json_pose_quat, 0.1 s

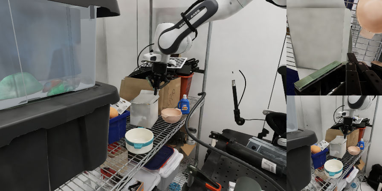R 687 -149 187, 12 4 -99, -95 -27 -12, 0. Camera 185 579 453, 60 -74 -30, -78 -63 0
{"arm": {"position": [0.687, -0.149, 0.187], "rotation": [0.050, -0.798, 0.600, -0.037], "gripper": 0.000}}

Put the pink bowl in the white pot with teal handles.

{"arm": {"position": [0.631, -0.194, 0.181], "rotation": [0.053, -0.787, 0.613, -0.039], "gripper": 0.040}}
